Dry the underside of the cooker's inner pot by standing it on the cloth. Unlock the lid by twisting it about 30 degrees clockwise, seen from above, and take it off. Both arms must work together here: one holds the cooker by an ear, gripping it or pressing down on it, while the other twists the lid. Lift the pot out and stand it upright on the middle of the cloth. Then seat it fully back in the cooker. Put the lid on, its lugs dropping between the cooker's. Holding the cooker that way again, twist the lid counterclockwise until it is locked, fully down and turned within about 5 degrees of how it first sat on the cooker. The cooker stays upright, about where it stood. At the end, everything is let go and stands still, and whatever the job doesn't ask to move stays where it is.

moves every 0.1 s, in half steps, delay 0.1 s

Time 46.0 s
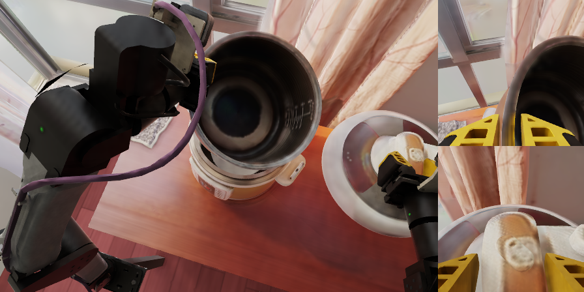C569 R591617289524537589597498474047 L501594322544548576587497451012

R501480508510500498490 L531556524495508508490
R503480507510500498490 L529574536493516509490
R505478507509500496490 L527584541492524507490
R503478507509500496490 L518562536498528501490
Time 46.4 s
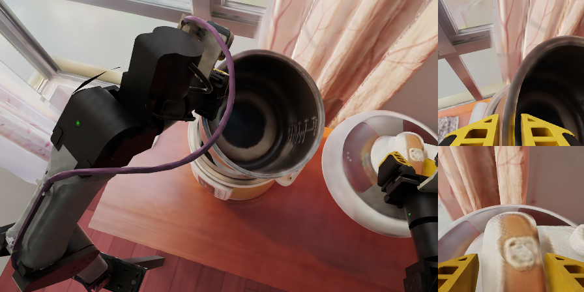C569 R591617289524537589597498474047 L506606323545556570584499446012

R500480506509500496490 L508532531504526488490
R500478506509500496490 L506528521502524484490
R503478507509500496490 L507528517497520482490
R505478507509500496490 L507534517495516483490
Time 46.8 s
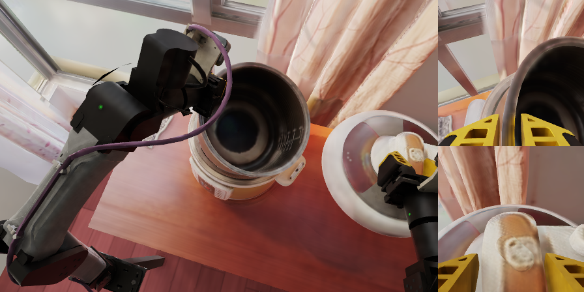C569 R591617289524537589597498474047 L505617329550559563580494441012

R505480507509500496490 L504538516492514484490
R503478507509500496490 L501540514492510484490
R500478506509500496490 L498538511489510483490
R500480506510500498490 L499538509488508481490
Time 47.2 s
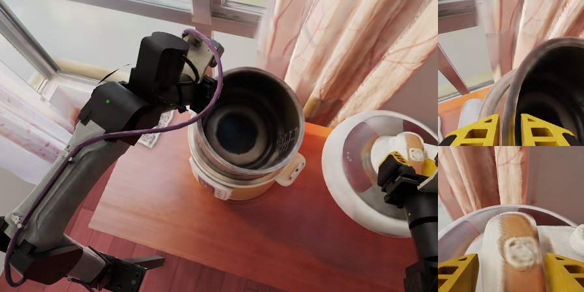C569 R591617289524537589597498474047 L503626333555560558578487439012

R502478506510500498490 L495540510486508482490
R505480507509500496490 L493542509485506482490
R503480507509500496490 L493542509485506482490
R501480508509500496490 L491548510485504482490
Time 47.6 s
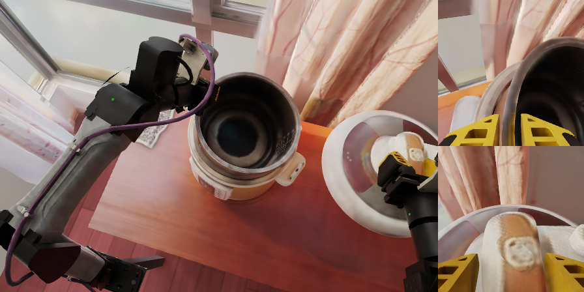C569 R591617289524537589597498474047 L502634336560561553576478439012

R500480506509500496490 L494556507486504486490
R503480507509500496490 L493560505489502487490
R505480507509500496490 L496558501492502490490
R503480507509500496490 L497556499495502491490
